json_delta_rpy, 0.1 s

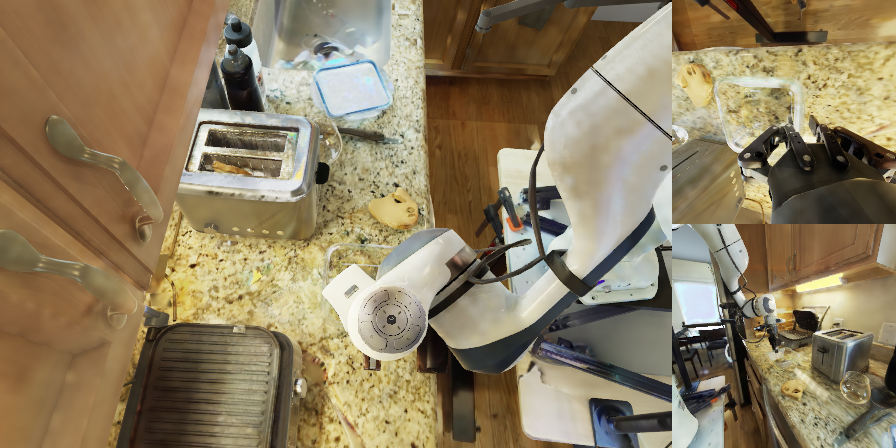R 446 205 61, 1 -22 -97, -2 97 -22, 34. Camera 494 400 828, 4 -46 -89, -100 -9 0

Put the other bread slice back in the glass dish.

{"arm": {"position": {"x": 0.3, "y": 0.9, "z": 3.4}}}
